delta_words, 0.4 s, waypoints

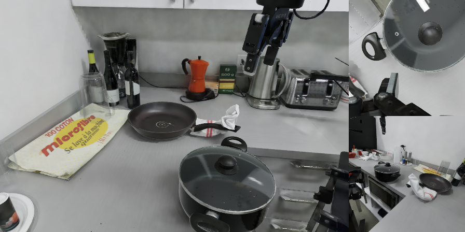R 171 110 428, -5 99 9, -68 3 -74, 88. Camera 502, 1 45 89, 100 -2 0

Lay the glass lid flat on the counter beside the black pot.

R left 26 down 166 away 12 tipnear 5 ccw 5 tipright 3
